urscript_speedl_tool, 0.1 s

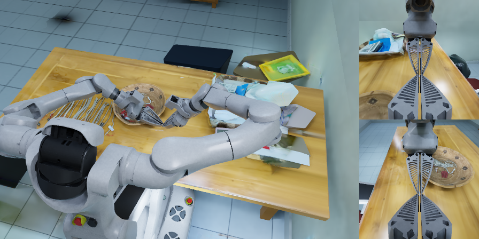R -74 1059 760, -54 82 17, 29 0 96, 5. L -102 1057 769, 78 57 -24, -30 0 -95, 4. Camera 1150, 0 80 60, 100 1 0

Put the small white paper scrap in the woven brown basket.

speedl(in_tool([0.000, 0.000, 0.000, 0.00, 0.00, 0.00]), a=5) # right
rq_move(179) # right
speedl(in_tool([0.012, 0.002, -0.007, -0.05, 0.02, 0.01]), a=5) # left
rq_move(251) # left
